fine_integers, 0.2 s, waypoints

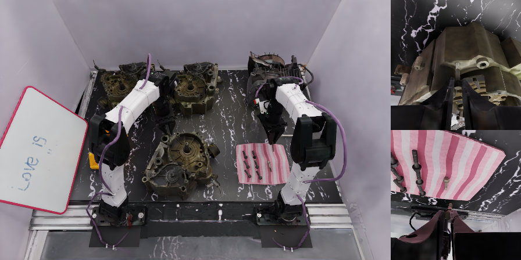R 272 -286 107, -19 -2 -98, 28 -96 -3, 9. L 297 127 138, -3 -1 -100, 33 -94 0, 9. Camera -183 18 949, 51 0 -86, 0 -100 0
27199,-28563,10734,-30898,-4479,2950,922,29692,12722,13772,30922,5204,-549,930

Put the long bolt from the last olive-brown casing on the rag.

22823,-31675,8962,-31025,-4431,5522,0,29702,12716,13762,30924,5202,-539,0
